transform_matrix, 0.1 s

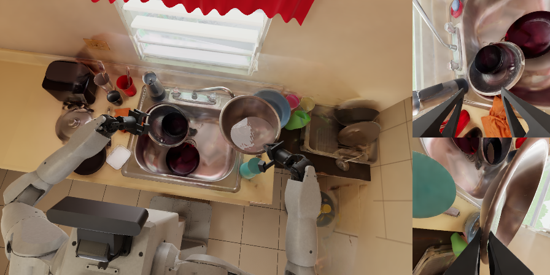R 467 -425 369, 52 50 -70, 55 43 72, 9. L 531 144 297, 40 -48 -78, -85 12 -51, 67. Camera 198 -197 1304, 28 4 -96, 14 -99 0
right matrix: -0.658 0.546 0.518 0.467 0.751 0.434 0.497 -0.425 0.047 0.717 -0.696 0.369; gripper: 0.009
left matrix: -0.337 -0.852 0.400 0.531 -0.869 0.118 -0.480 0.144 0.362 -0.509 -0.781 0.297; gripper: 0.067

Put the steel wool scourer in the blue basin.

right matrix: -0.658 0.545 0.520 0.467 0.752 0.433 0.497 -0.425 0.046 0.718 -0.695 0.369; gripper: 0.000
left matrix: -0.280 -0.875 0.395 0.520 -0.845 0.029 -0.535 0.115 0.456 -0.483 -0.747 0.296; gripper: 0.068
